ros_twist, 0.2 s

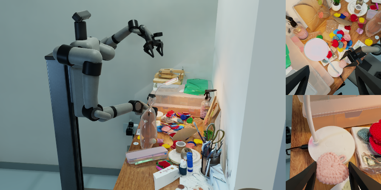R 350 215 51, 27 81 -51, 95 -32 -1, 46. L 368 290 414, 44 -52 -73, -77 -64 0, 67. Camera 452 -1473 794, -9 93 -34, 100 10 0

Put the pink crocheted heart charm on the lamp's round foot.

right_twist: {linear: {x: 0.036, y: 0.079, z: -0.012}, angular: {x: 0.02, y: 0.00, z: 0.15}}
right_gripper: {position: 0.042}
left_twist: {linear: {x: 0.000, y: 0.000, z: 0.000}, angular: {x: 0.00, y: 0.00, z: 0.00}}
left_gripper: {position: 0.067}
